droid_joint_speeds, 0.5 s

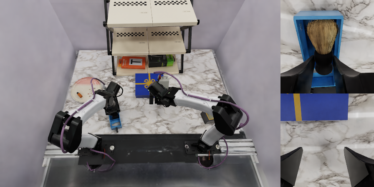R joints 50 93 61 -32 29 43, 273 -70 79, 62 0 -79, -1 -100 0, 79. L joints -24 77 44 -44 -7 -38, 209 212 41, 26 2 -96, 25 -97 5, 33. Camera -179 54 929, 51 -1 -86, -1 -100 0

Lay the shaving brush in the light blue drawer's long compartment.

[0.00, 0.00, 0.00, 0.00, 0.00, 0.00, 0.04, 0.00, 0.00, -0.01, 0.01, 0.00, 0.00, 0.80]
